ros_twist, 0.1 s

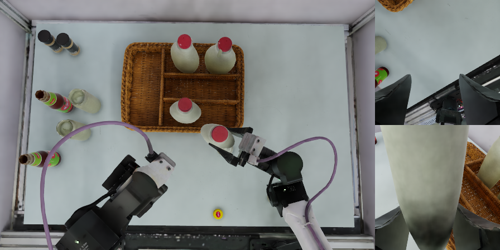R 356 -79 214, 44 89 -7, 90 -44 5, 46. L 238 130 281, 40 -14 -90, -63 -76 -16, 62. Camera 302 1 1008, 11 0 -99, 1 -100 0

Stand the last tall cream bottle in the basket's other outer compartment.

right_twist: {linear: {x: 0.136, y: -0.072, z: -0.016}, angular: {x: 0.05, y: 0.13, z: 0.11}}
right_gripper: {position: 0.030}
left_twist: {linear: {x: 0.013, y: 0.086, z: -0.036}, angular: {x: 0.00, y: -0.32, z: 0.41}}
left_gripper: {position: 0.085}
